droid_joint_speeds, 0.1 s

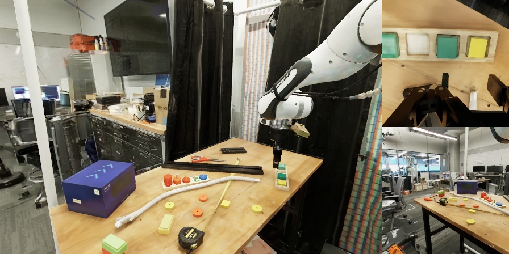R joints -8 6 -29 -126 6 130 -64, 435 -318 88, -1 2 -100, -41 91 2, 50. Camera 125 469 470, 71 -66 -25, -68 -73 -3

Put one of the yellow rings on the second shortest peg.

[0.11, -0.29, 0.12, -0.32, -0.23, 0.07, 0.34, 0.39]
